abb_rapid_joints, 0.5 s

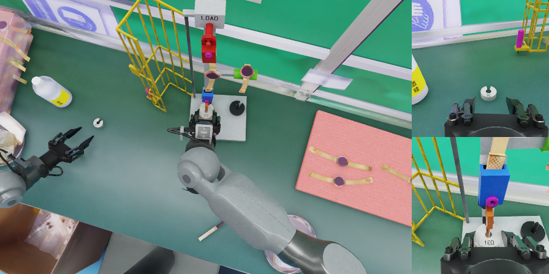R joints -7 51 -50 103 97 -21 58, 583 -53 109, 68 16 -71, 22 -97 0, 45. L joints 23 -8 68 -106 -66 -23 -18, 414 327 44, 82 -27 -50, -31 -95 0, 55. Camera 295 -137 997, 23 7 -97, 28 -96 0
T_ROB_R: MoveAbsJ [-7.3,51.0,-49.7,103.4,97.1,-20.7,57.6], vmax, fine, tool0;
T_ROB_R: g_MoveTo 44.7;
T_ROB_L: MoveAbsJ [23.1,-7.7,67.6,-106.2,-65.8,-22.7,-18.2], vmax, fine, tool0;
T_ROB_L: g_MoveTo 54.6;

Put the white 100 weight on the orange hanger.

T_ROB_R: MoveAbsJ [-5.3,51.9,-51.1,101.4,98.0,-20.4,56.6], vmax, fine, tool0;
T_ROB_R: g_MoveTo 0.0;
T_ROB_L: g_MoveTo 53.6;
